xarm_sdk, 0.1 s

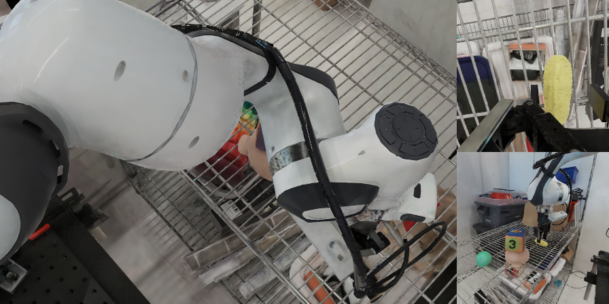R 646 -180 40, 0 1 -100, 13 99 1, 58. Camera 342 -249 852, 29 33 -90, 75 -66 0
arm.set_servo_cartesian([646.0, -180.0, 40.2, 179.7, -0.1, 172.7])
arm.set_gripper_position(553)

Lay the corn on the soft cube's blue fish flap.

arm.set_servo_cartesian([656.4, -185.3, 18.7, 179.8, -0.3, 173.7])
arm.set_gripper_position(171)
